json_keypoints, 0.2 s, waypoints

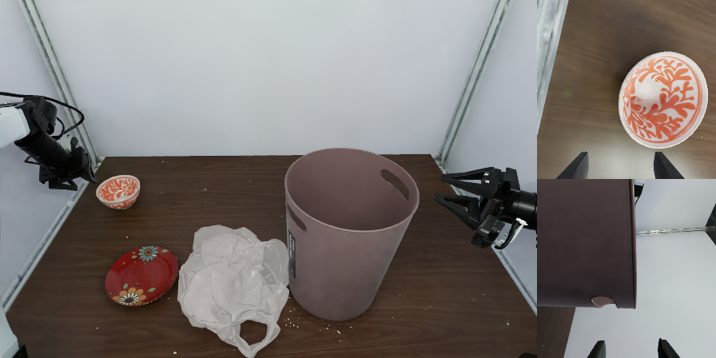R 263 -301 281, 42 91 0, 4 -2 100, 41. L 483 469 119, 34 -13 -93, 26 -94 22, 46. Camera -174 1 661, 78 0 -63, 0 -100 -1
{"right": {"points": [212.0, -409.5, 280.9, 261.8, -300.3, 250.5, 264.0, -301.4, 311.5]}, "left": {"points": [442.9, 484.0, 230.6, 491.8, 437.6, 126.0, 475.0, 499.5, 111.4]}}

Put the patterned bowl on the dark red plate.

{"right": {"points": [211.6, -409.5, 280.8, 259.4, -299.4, 250.6, 260.1, -299.7, 311.3]}, "left": {"points": [442.6, 484.2, 230.0, 491.5, 438.7, 125.3, 474.7, 499.4, 111.0]}}
